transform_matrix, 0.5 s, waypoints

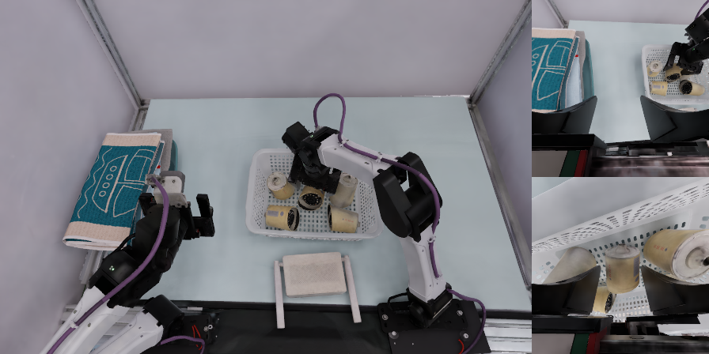R 357 -83 49, 29 -13 -95, -39 -92 1, 80. L 218 220 235, 91 -13 -40, -13 -99 5, 88. Camera -171 24 959, 54 3 -84, -5 -100 -6
right matrix: 0.873 -0.388 0.294 0.357 -0.365 -0.921 -0.133 -0.083 0.323 0.009 -0.946 0.049; gripper: 0.080
left matrix: 0.405 -0.125 0.906 0.218 -0.005 -0.991 -0.135 0.220 0.914 0.050 -0.402 0.235; gripper: 0.088

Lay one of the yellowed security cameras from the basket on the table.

right matrix: 0.870 -0.395 0.294 0.357 -0.368 -0.919 -0.146 -0.088 0.327 0.019 -0.945 0.031; gripper: 0.079
